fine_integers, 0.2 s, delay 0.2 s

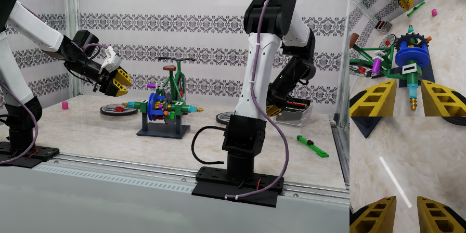R 313 -318 92, -1 53 -85, 76 -55 -35, 26. L 258 101 156, 30 -84 -45, -87 -5 -49, 30. Camera -865 -412 398, 92 29 -27, 30 -95 1
31316,-31815,9247,-23743,-11029,-3047,2598,25799,10065,15626,14974,-19055,14159,2955

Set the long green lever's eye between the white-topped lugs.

30186,-46219,7382,-29761,-8338,-823,2578,23900,10722,16209,15569,-17740,13554,3006
